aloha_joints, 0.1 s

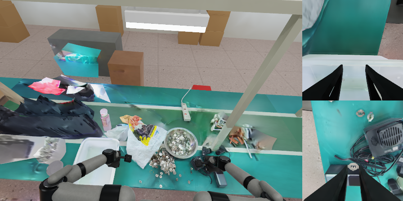R joints -56 80 -75 -110 -8 14 -56, 348 -339 110, -1 -1 -100, 99 12 -1, 20. L joints -61 83 -80 -125 1 35 -53, 316 288 135, -1 0 -100, -100 -7 1, 40. Camera -82 54 1170, 70 3 -71, 7 -100 3
[-1.072, 1.452, -1.403, -2.188, 0.012, 0.616, -0.927, 0.45, -0.985, 1.392, -1.311, -1.925, -0.136, 0.251, -0.984, 0.22]

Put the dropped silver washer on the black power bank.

[-1.078, 1.400, -1.425, -2.252, 0.021, 0.735, -0.891, 0.46, -0.983, 1.394, -1.291, -1.890, -0.114, 0.241, -0.983, 0.10]
